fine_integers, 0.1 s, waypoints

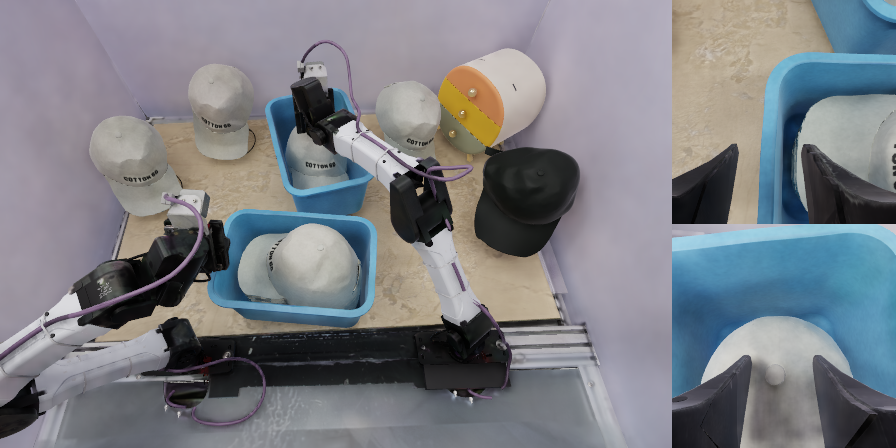R 561 12 181, 88 9 -47, 11 -99 0, 46. L 181 209 237, 88 -12 -47, -12 -99 2, 46. Camera -171 -28 893, 50 -1 -87, -4 -100 -1
56088,1152,18095,-26458,-1430,-15861,4567,18082,20862,23693,26209,-1374,15744,4568

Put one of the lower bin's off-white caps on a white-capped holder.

56932,1502,17847,-26031,-1571,-16172,4558,18088,20864,23695,26171,-1450,15711,4608
